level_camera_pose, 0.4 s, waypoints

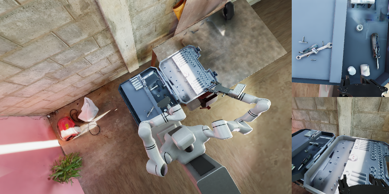R 503 918 204, -66 59 47, 60 2 80, 62. L 179 1008 5, 0 100 0, 82 0 57, 35. Camera 1086, 0 99 12, 100 0 0
R626730301434559547560502580062 L545752251500600500582500557035

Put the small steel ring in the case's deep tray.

L545749252500600500582500557022
